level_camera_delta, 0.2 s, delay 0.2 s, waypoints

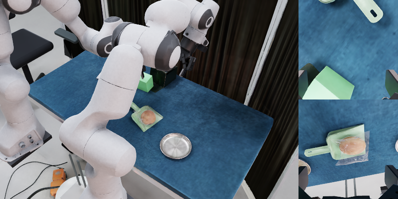R 113 800 1029, -46 82 -35, 59 -2 -81, 85. L -80 896 1082, 23 97 -2, -97 23 -5, 85. Camera 1016, 0 69 72, 100 0 0

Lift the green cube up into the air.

R505505511497502497500 L504489509541535502499
